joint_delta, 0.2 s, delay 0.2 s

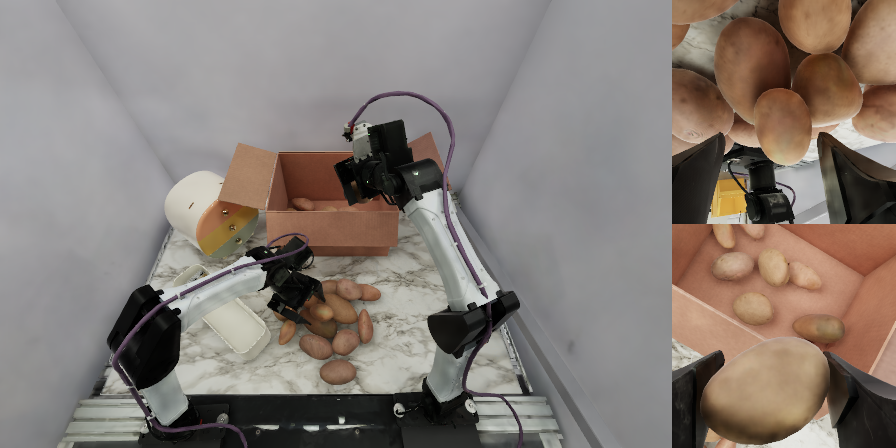R joints 21 106 128 -58 -2 -9, 447 -143 358, 75 31 -58, 45 -89 9, 74. L joints -43 107 79 -52 14 -100, 240 -7 93, -3 -28 -96, 83 -55 13, 69. Camera -59 -59 851, 62 -3 -78, -5 -100 0

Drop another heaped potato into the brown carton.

R467591542600500567459 L468518478574490477499
